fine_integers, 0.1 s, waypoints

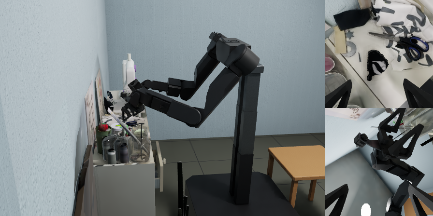R 503 -121 205, 9 98 17, -56 19 -81, 98. L 563 8 108, 38 -32 -87, -64 -77 0, 82. Camera 565 1784 804, -10 -93 -34, -99 11 0
50280,-12118,20498,-13276,4842,4308,9832,56255,790,10835,27008,-9785,7228,8231

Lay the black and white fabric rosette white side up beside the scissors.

done
